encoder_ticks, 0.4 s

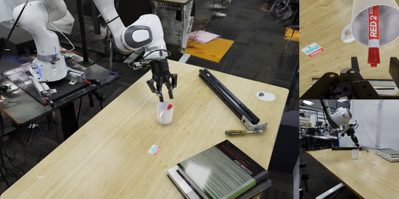R joints 4 27 9 -118 -64 159 86, 642 148 137, 44 -16 -88, 32 95 -1, 44. Camera 1253 -630 792, -56 61 -56, 74 67 0
2093,2352,2156,704,1324,3860,3032,44

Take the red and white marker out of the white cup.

2106,2422,2138,765,1307,3866,3062,44
